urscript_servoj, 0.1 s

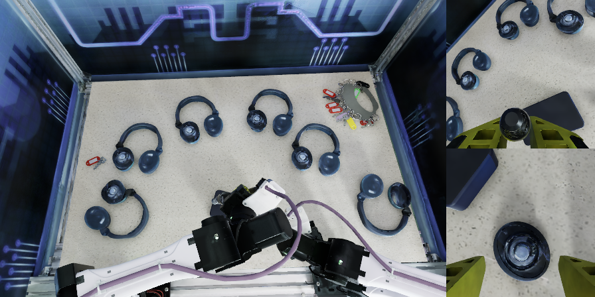R joints 65 56 31 -44 19 43, 135 -147 68, 43 16 -89, 34 -94 -1, 58. L joints -73 88 83 -54 -39 -14, 210 -14 244, 72 -19 -67, -56 -72 -40, 16. Camera 38 42 917, 40 0 -92, -4 -100 -1
servoj([1.1427, 0.9856, 0.5382, -0.7722, 0.3330, 0.7437]) # right
rq_move(95) # right
servoj([-1.2667, 1.5409, 1.4547, -0.9409, -0.6812, -0.2480]) # left
rq_move(211) # left

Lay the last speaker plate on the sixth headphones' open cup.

servoj([1.1401, 1.0157, 0.4605, -0.6631, 0.3302, 0.7394]) # right
rq_move(94) # right
servoj([-1.2530, 1.5177, 1.3790, -0.8793, -0.6718, -0.2281]) # left
rq_move(255) # left
